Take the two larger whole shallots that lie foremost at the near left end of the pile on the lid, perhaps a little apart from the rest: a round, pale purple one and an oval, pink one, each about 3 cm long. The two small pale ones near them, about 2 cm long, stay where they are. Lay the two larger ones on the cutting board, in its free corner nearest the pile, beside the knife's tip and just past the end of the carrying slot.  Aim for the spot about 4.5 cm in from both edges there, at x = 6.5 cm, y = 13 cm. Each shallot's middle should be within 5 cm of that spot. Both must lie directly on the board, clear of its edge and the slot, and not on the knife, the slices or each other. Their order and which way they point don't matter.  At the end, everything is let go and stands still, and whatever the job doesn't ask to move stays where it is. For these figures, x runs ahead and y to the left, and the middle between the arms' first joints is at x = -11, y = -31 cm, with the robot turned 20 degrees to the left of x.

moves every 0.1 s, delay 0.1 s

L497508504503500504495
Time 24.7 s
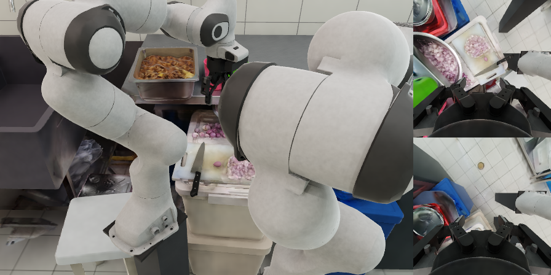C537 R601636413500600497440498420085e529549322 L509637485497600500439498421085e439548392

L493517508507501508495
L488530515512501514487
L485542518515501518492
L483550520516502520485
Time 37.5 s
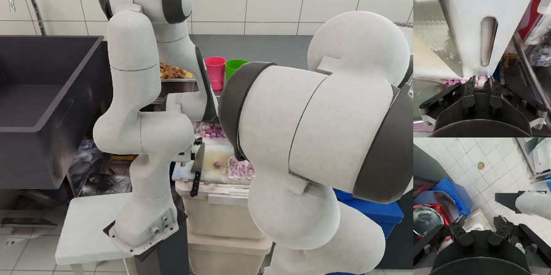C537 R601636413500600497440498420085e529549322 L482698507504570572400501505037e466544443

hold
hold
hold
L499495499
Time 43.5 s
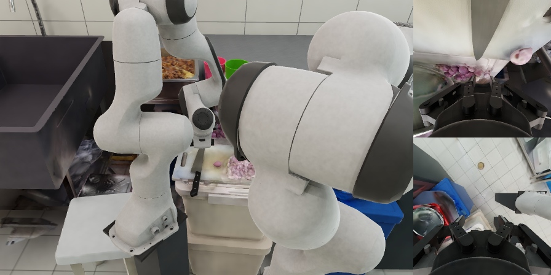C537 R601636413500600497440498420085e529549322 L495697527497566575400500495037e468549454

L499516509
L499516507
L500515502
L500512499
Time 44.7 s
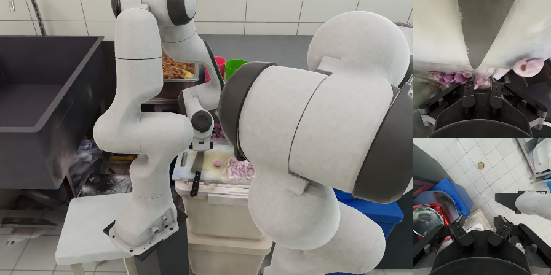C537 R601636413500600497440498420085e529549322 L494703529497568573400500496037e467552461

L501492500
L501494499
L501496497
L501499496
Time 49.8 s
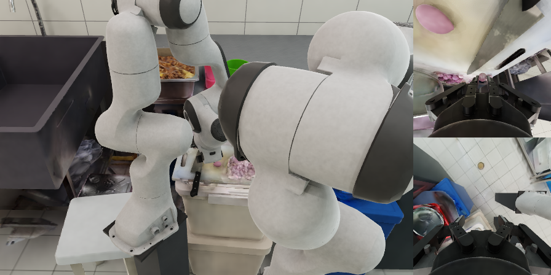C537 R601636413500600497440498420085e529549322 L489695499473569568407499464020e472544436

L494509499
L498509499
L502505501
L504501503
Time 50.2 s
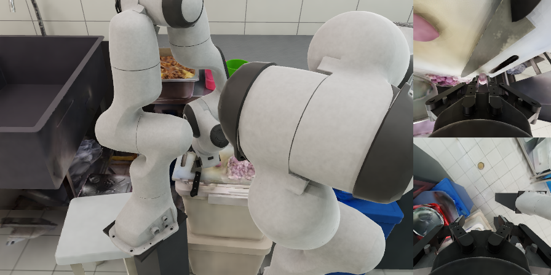C537 R601636413500600497440498420085e529549322 L486697498470567568408499461020e473545440

L504501502
L504501502
L504501502
L503501501
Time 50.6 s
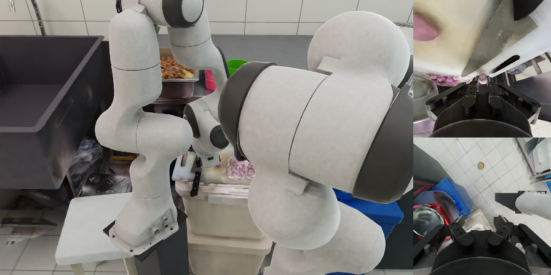C537 R601636413500600497440498420085e529549322 L486697498471567569408499461020e473545440

L502501500
L502501500
hold
hold
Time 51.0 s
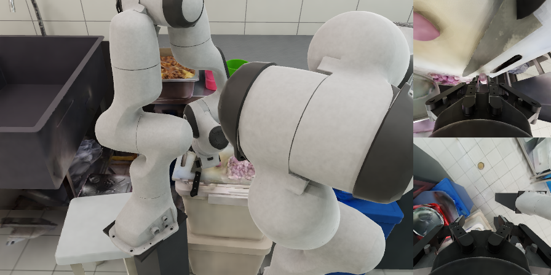C537 R601636413500600497440498420085e529549322 L486697498472566569407500463020e474545440

hold
hold
L501501499499500500514
L501501499499500500509
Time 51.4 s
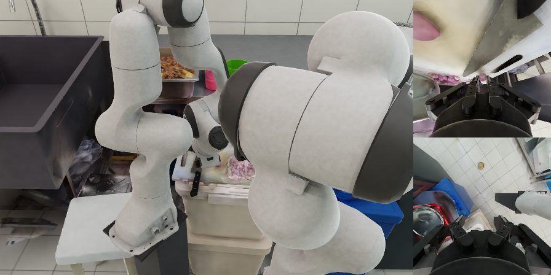C537 R601636413500600497440498420085e529549322 L487697498473566570407501463020e474545441

L501501499499500500509
hold
L499498501
L498496502
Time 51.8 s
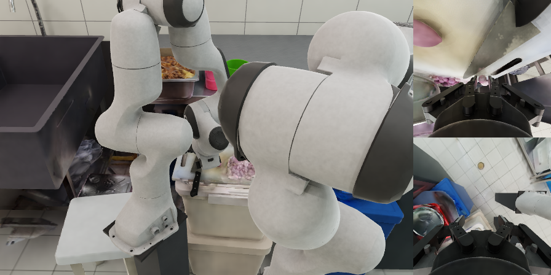C537 R601636413500600497440498420085e529549322 L487699498473567569407500463030e474545442

L498496502
L498496502
L498496502
L498496501
L498496501
L498490501
L499484501
L498476501
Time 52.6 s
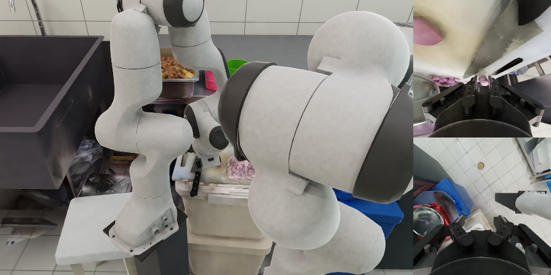C537 R601636413500600497440498420085e529549322 L487698498473568568407501463030e473545441

L496470501
L495467500501499503527
L495466500501498503527
L501461501501494502540
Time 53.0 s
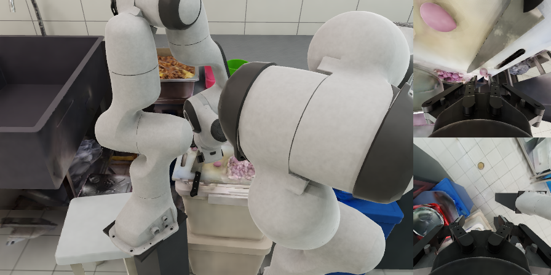C537 R601636413500600497440498420085e529549322 L489693499474568568407502462037e472543432

L508458502500491502534
L511461502500492501529
L514466502501494501517
L510478500501497501508
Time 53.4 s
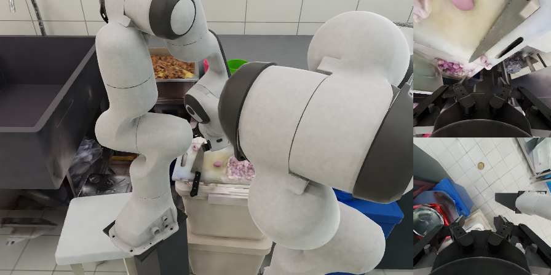C537 R601636413500600497440498420085e529549322 L491682501466569564412500453081e470541419

L506489497
L502496495
L501500494
L501500494
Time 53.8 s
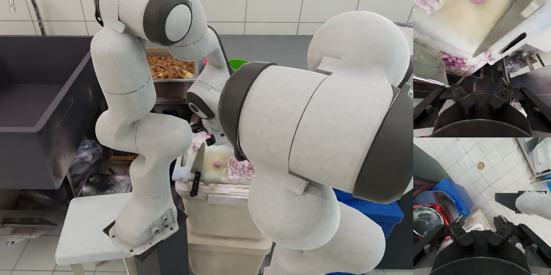C537 R601636413500600497440498420085e529549322 L493678502466568564413502452085e469542413

L501500494
L500499495
L499499496
L497499498
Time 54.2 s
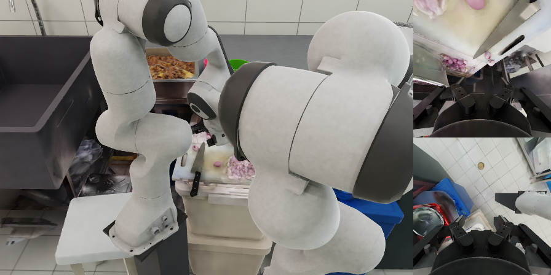C537 R601636413500600497440498420085e529549322 L494679501466569563412501452085e468542413

L496499499
L496499499
L497499499
L498499500
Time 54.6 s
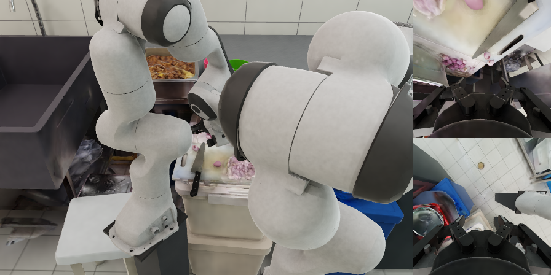C537 R601636413500600497440498420085e529549322 L493678501465569564412500452085e468542413

hold
hold
hold
hold
hold
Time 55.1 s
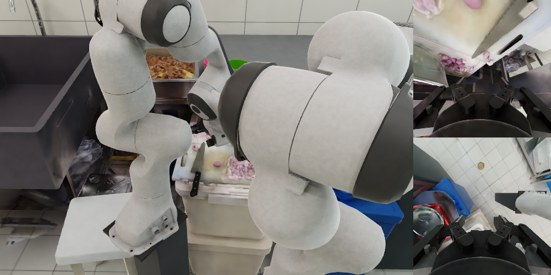C537 R601636413500600497440498420085e529549322 L493678501464568564413500452085e468542413

hold
hold
hold
L499511498500499500460
L498521497500497500460
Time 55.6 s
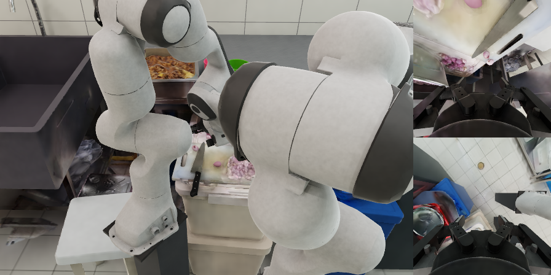C537 R601636413500600497440498420085e529549322 L493678501464568564413500452084e468542413

L496535495500495499460
L497548494500493499461
L500553493499493498476
L504554494497494498486
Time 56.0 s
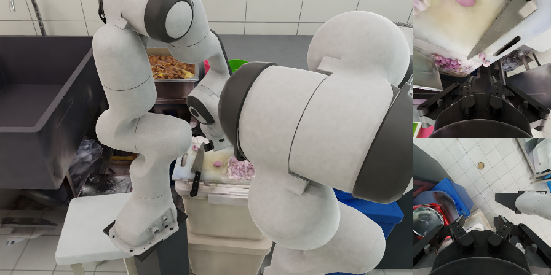C537 R601636413500600497440498420085e529549322 L489683499461566564414500448036e470542419

L509546501497496497500
L510537507498497497500
L510529510499498496500
L508523511499498496500
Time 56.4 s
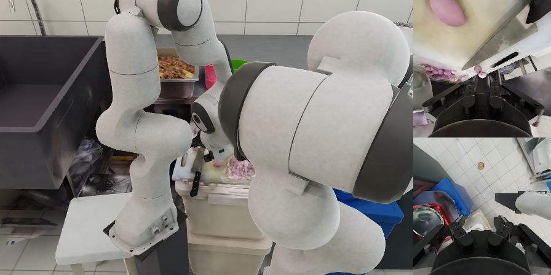C537 R601636413500600497440498420085e529549322 L488692497458567562416498446029e474543434

L506519510500498496500
L505517509500498497500
L505516507500498497500
L505517506499498497500
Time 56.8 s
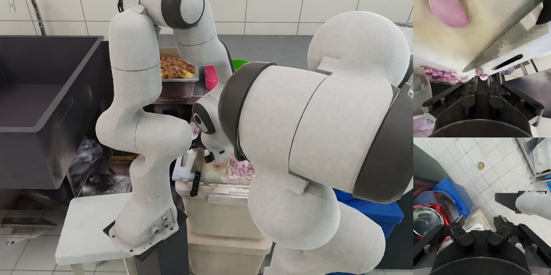C537 R601636413500600497440498420085e529549322 L488694499458567562416498446029e475544438

L506517505499498496500
L505517505499498496500
L505517505499498496500
L505517505499498496500
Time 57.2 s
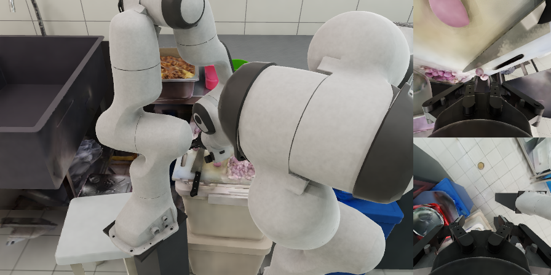C537 R601636413500600497440498420085e529549322 L488694499459566562416498446029e475545439

L504517503498498497500
L503515499498498499500
L501513496
L501508495
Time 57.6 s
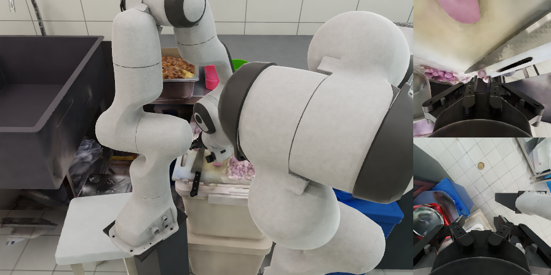C537 R601636413500600497440498420085e529549322 L489697501459567561417501444029e475546444

L501504496
L500499498
L501498497
L501498497
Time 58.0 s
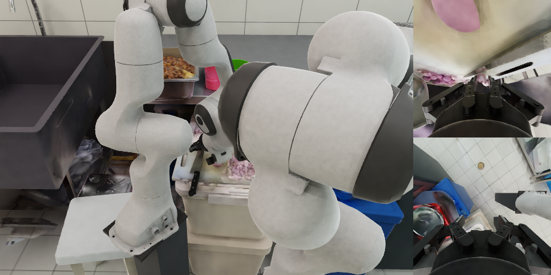C537 R601636413500600497440498420085e529549322 L489699501458568560418500443029e476547447

L501498497
L501498497
L501498497
L501498497
L500498497
L500498497
L500498497
L499498498
L499498498
L499498499
L499498499
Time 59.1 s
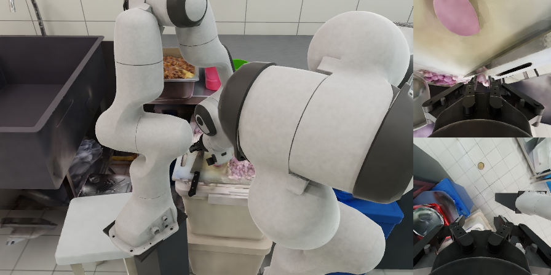C537 R601636413500600497440498420085e529549322 L490699500459568561417500444029e476547447

L499498500
L499498501
L499498501
L499498501
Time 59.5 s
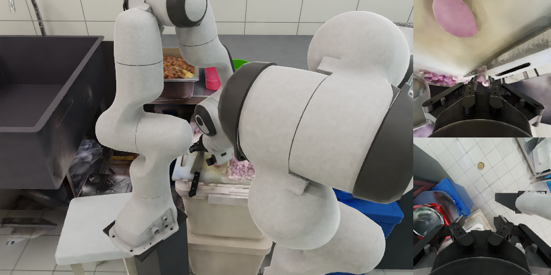C537 R601636413500600497440498420085e529549322 L490699500459568561417500444029e476547446

L499499501
L499499501
L499499501
L499499501
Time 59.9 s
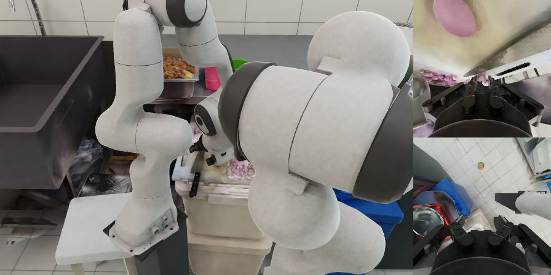C537 R601636413500600497440498420085e529549322 L490699500459568561417500444029e476547446

L499499501
L499499501500500500471
L499499502500500500471
L499499502500500500472
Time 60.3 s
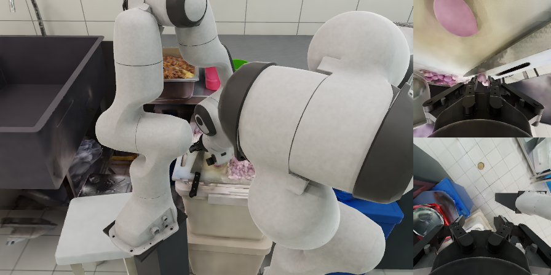C537 R601636413500600497440498420085e529549322 L490698500459568561417500444025e476547446

L499500501499500500478
L499501500499500500478
L499501500499500500478
hold
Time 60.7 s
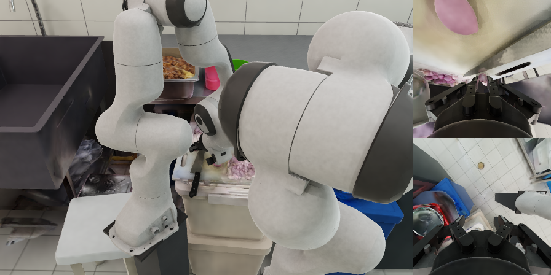C537 R601636413500600497440498420085e529549322 L490698500459568561417500444022e476547445

hold
hold
hold
hold
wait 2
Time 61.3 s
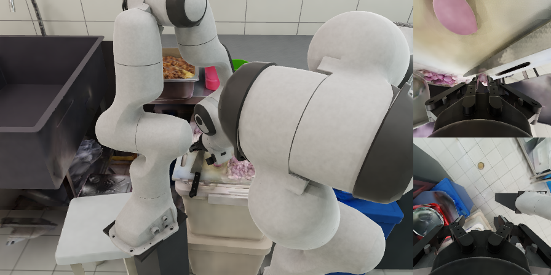C537 R601636413500600497440498420085e529549322 L489698500459568560417500444022e476547445

hold
L499497501
L498494500
L495493499
L492493498
L490496497
L489500497
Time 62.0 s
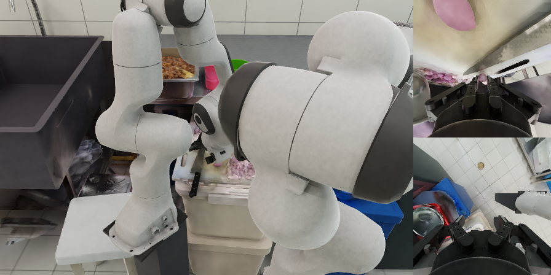C537 R601636413500600497440498420085e529549322 L489697500460569561417500444022e475546443

L491504498
L494506499
L497506500
L499507501
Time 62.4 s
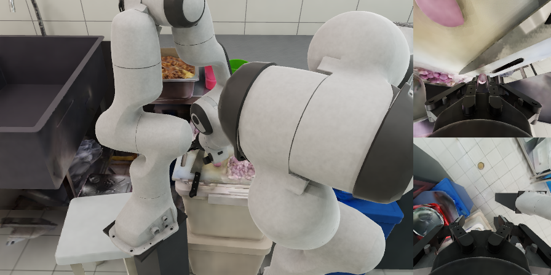C537 R601636413500600497440498420085e529549322 L486697499458568560417499444022e474545442

L500506502
L501506502
L501506502
L501506502
L500506501
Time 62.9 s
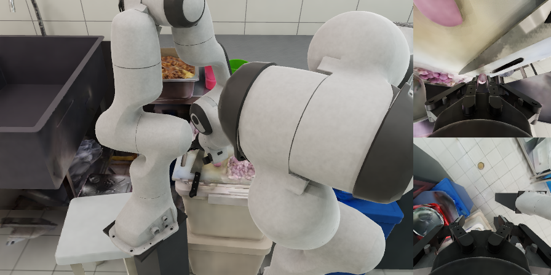C537 R601636413500600497440498420085e529549322 L486697499459568560417499444022e474545442

L500507500
L500506499
L501505499
L501503501
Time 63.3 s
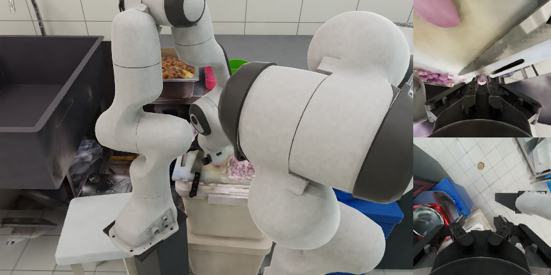C537 R601636413500600497440498420085e529549322 L486698499459569560417500444022e474546443

L502501502
L502501502
L502501502
L502501501
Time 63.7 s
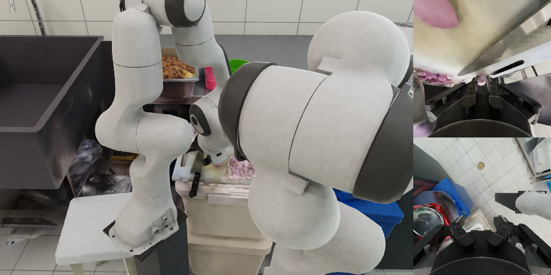C537 R601636413500600497440498420085e529549322 L486699499459568560417500444022e475546444

L502501501
L502501500
L502501500
L502500500
L502500500
L502500500
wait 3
L501500499500500500514
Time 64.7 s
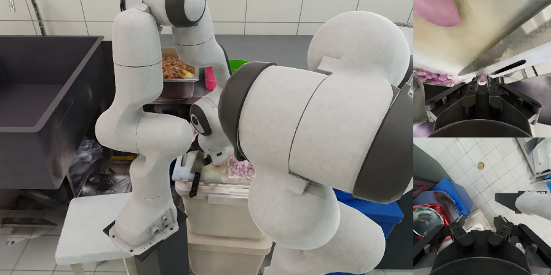C537 R601636413500600497440498420085e529549322 L486699499459568561417500444022e475546445

L501500499500500500509
L501500499500500500509
hold
hold
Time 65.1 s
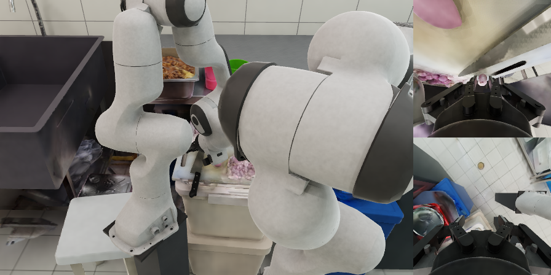C537 R601636413500600497440498420085e529549322 L486699499459569560417500444031e475546445

L500497500
L499497500
L499497500
L499497500
L499497500
L499497500
L499497500
L499491500
L498485500
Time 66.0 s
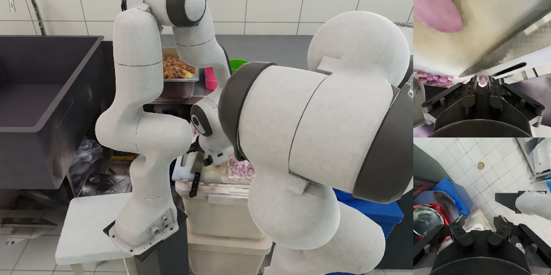C537 R601636413500600497440498420085e529549322 L487699499459569560417500444031e475547445

L498477500
L497470499
L499467499500502501526
L501465499499502501526
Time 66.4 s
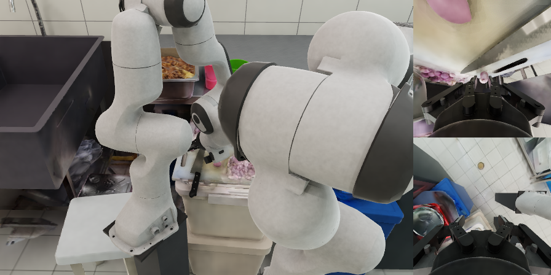C537 R601636413500600497440498420085e529549322 L487696500459568560418501443031e474545441

L507460501499504501540
L512456503499505501533
L513460503500505501528
L511465502500505501516
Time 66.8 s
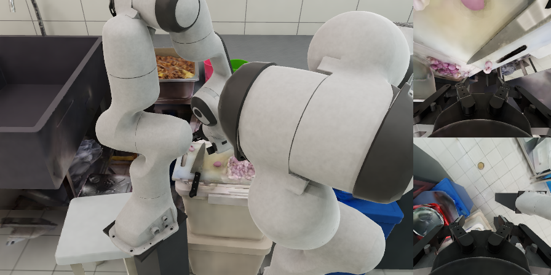C537 R601636413500600497440498420085e529549322 L491686502460568561417501444073e472542428

L504478498500504501507
L499488496
L495496494
L495499493497501501500
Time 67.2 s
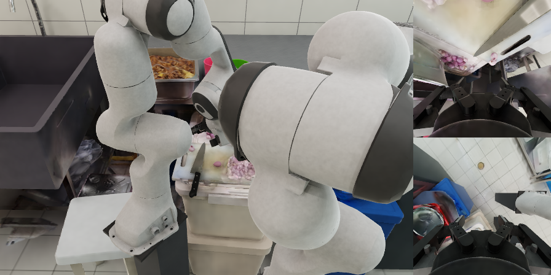C537 R601636413500600497440498420085e529549322 L494679503462567564415502447085e470541419

L496500494497501501500
L497499495497501501500
L497498497
L497497498
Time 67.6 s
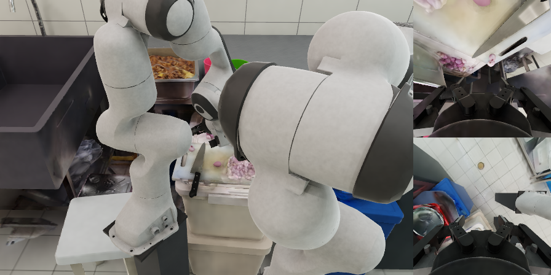C537 R601636413500600497440498420085e529549322 L493680502461568562415500447085e470541419

L497497500
L498498500
hold
hold
